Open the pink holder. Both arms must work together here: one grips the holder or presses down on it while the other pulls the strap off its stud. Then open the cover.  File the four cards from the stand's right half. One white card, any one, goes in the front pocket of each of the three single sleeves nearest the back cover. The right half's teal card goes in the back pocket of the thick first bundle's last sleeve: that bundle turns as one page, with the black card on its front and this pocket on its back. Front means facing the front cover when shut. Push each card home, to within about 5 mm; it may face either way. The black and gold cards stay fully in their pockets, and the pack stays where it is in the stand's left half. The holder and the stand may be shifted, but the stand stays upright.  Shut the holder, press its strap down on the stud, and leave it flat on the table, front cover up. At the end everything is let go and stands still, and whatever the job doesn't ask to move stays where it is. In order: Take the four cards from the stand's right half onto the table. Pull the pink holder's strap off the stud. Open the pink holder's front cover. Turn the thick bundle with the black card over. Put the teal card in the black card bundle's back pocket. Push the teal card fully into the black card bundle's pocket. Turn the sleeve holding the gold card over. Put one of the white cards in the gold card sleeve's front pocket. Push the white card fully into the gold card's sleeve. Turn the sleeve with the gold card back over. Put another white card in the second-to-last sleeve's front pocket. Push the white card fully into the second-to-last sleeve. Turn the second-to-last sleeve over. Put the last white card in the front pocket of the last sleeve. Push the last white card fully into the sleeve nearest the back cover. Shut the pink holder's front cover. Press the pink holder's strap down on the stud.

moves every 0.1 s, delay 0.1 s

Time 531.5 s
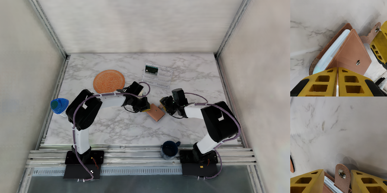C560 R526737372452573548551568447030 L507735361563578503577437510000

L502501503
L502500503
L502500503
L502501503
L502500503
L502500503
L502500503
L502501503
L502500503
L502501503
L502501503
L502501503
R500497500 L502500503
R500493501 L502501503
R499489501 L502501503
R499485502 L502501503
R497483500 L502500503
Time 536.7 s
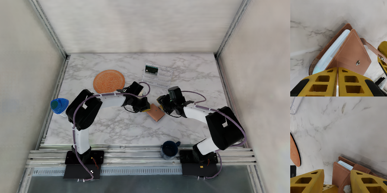C560 R521729370452574548552568447030 L507735361563577503577437510000

R491501489 L502500503
R490501487 L502500503
R489501486 L502500503
R488500484498499503500 L502500503
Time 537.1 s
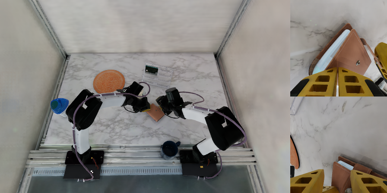C560 R520730370456574551552567448030 L507735361563577503577437509000

R486500483498498503500 L502500503
R484500481497497504500 L502500503
R486499483497497504500 L502500503
R491498488497498504500 L502500503
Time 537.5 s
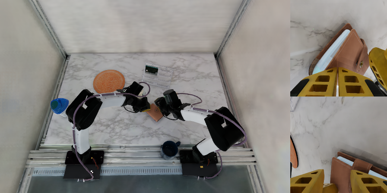C560 R517730367456574550553567448030 L507735361563577503577437509000

R497496494499500503500 L502500503
R498496495 L502500503
R498496495 L502500503
R498496495 L502500503
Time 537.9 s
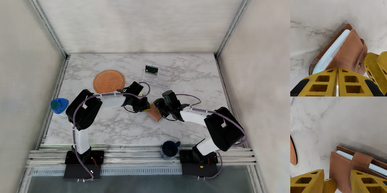C560 R516731366455574549552567447030 L507735361563577503577437509000

R498496495 L502500503
R498496496 L502500503
R499497498 L502500503
L502500503
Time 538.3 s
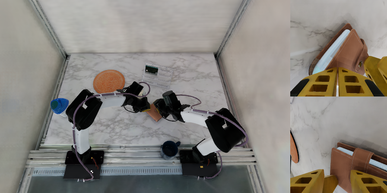C560 R516730365453573549551568447030 L507735361563577503577437509000

L502500503
L502500503
L502500503
R501504496499500499486 L502500503
R502506493499500499486 L502500503
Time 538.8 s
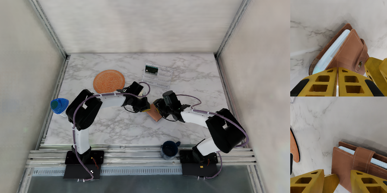C560 R516729365453573549551568448027 L507735361563577503577437509000

R502506493499500499492 L502500503
R501505495500500500493 L502500503
R500504497501501500493 L502500503
R500503499 L502500503
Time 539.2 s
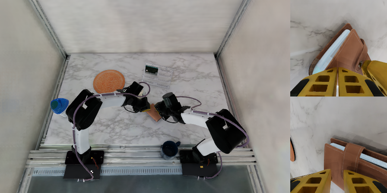C560 R516732362453574547552567447012 L507735361563577503577437509000

R499504500 L502500503
R499507500 L502500503
R499509500 L502500503
R499511500 L502500503
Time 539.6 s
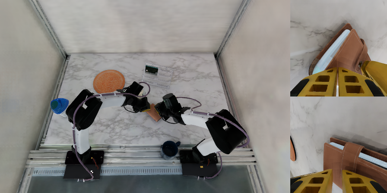C560 R516732362452573548551568447010 L507735361563577503577437509000

R500511499 L502500503
R500511499 L502500503
R500511499 L502500503
R500512499 L502500503
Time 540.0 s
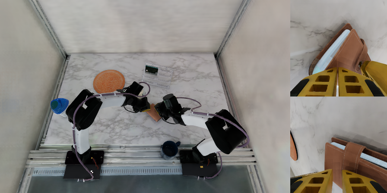C560 R516732362451572549550569448010 L507735361563577503577437509000

R501512499 L502500503
R501512499 L502500503
R502512499498500498500 L502500503
R502512498498500497500 L502500503
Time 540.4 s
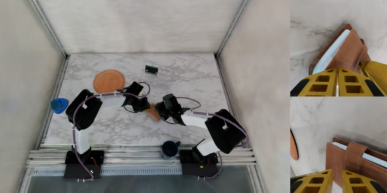C560 R515731362451571550550570449010 L507735361563577503577437509000

R502512498498500497500 L502500503
R503512497497500497500 L502500503
R503513497497500497500 L502500503
R503515497497500497500 L502500503
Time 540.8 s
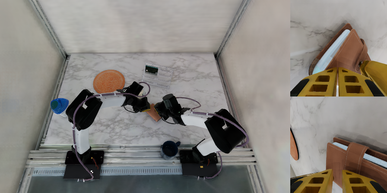C560 R515731362451571550550570449010 L507735361563577503577437509000

R503516497497500497500 L502500503
R504517496497500497500 L502500503
R504519495496500497500 L502500503
R505521494496500496500 L502500503
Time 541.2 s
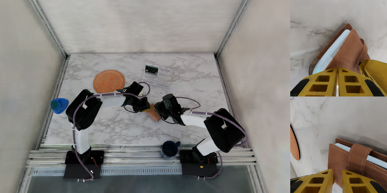C560 R514731363450570551549572450010 L507735361563577503577437509000

R505520494495500496500 L502500503
R506521493495500496500 L502500503
R507521492494500495500 L502500503
R507521492494501495500 L502500503
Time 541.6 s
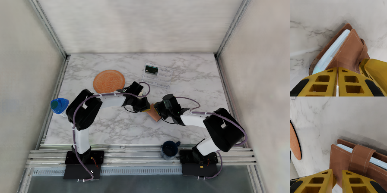C560 R514731364449569552548573451010 L507735361563577503577437509000

R507521492494501495500 L502500503
R507521492494501495500 L501500503
R507521492494500495500 L502500503
R507521492494500495500 L502500503
R507515492494500495500 L502500503
R506509493494500495500 L502500503
R506501494494500495500 L502500503
R506494495494500495500 L502500503
R506480497494499494518 L502500503
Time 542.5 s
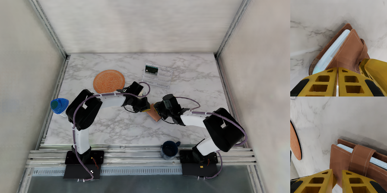C560 R514731364450569552549572451010 L507735361563577503577437509000

R505468500496498495518 L502500503
R505466501499490491520 L501495503
R505470501502481487510 L501490504
R507478498503471482515 L499479503502500500514
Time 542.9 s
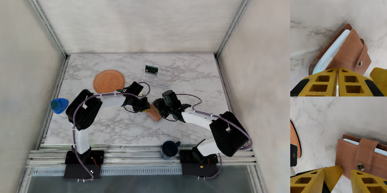C560 R514725363452574547555567450033 L507735361563577503577437509000

R508483495504464478511 L497468503502500500505
R508486492504460476516 L481456508506505500518
R508491490504457474510 L463446513510510500513
R510495488503456473514 L448435520515515499536
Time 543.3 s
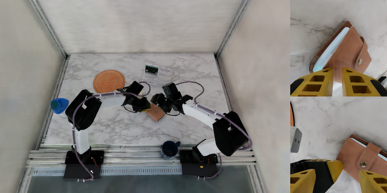C560 R515719363453581536578557475053 L505734361561579501579439507014

R512496488503455473510 L442430524519519497525
R512494489503455473515 L444426521521524495538
R513493489503455473510 L446426516521527495524
R514493489503456472515 L446428512521528495537
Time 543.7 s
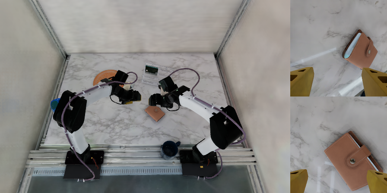C560 R515718362461590522592537513071 L485722370558581504581442490061

R515493488503456471510 L446429509521529495525
R515492488503455471515 L465441500516523495514
R517492489503456471510 L484453493511517494500
R517494492502468478506 L500465487507512494500
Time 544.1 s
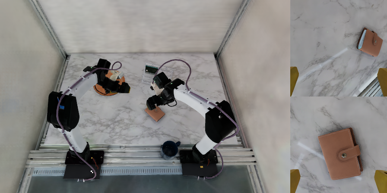C560 R516716360476596514584514552090 L468711377558581505578446467092

R516496493501480484500 L505467489505508493500
R514497495499490490500 L505466494506505493500
R511496498499494493500 L506466497506503493500
R508495499499496495500 L505468499506502493500
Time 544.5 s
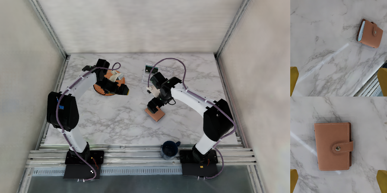C560 R518715359485598512573503568092 L468710374559581501574446461092

R507495500499498496500 L504475500505501495500
R505495500499499497500 L502488500502500497500
R504497500
R503499499 L500504501
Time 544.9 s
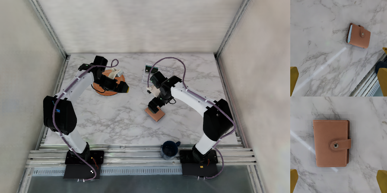C560 R519714358487598512571501570092 L469701374564577504571444457092

R502500499 L500504501
L499504501
L499504501
L499504501
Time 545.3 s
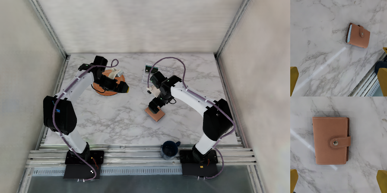C560 R520714358489599511571500570092 L470701374564577504570444457092

L499504501
L499504501
L500504501
L500504501
L499504501
L499504500
L499504500
L499504500
L499504500
L499503500
hold
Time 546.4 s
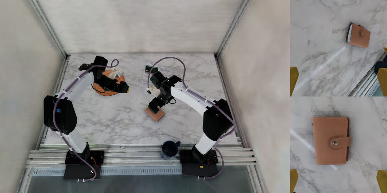C560 R520714358489599511571500570092 L470702374564577503571443457092

hold
hold
hold
hold
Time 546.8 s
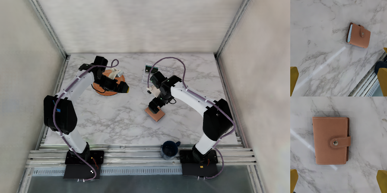C560 R520714358489599511571500570092 L470702374564577503571443457092

hold
hold
hold
hold
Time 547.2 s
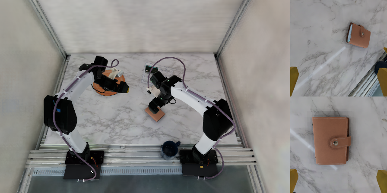C560 R520714358489599511571500570092 L470702374564577503571443457092

hold
hold
hold
hold
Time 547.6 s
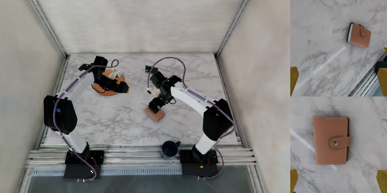C560 R520714358489599511571500570092 L469702374563577503571444458092

done
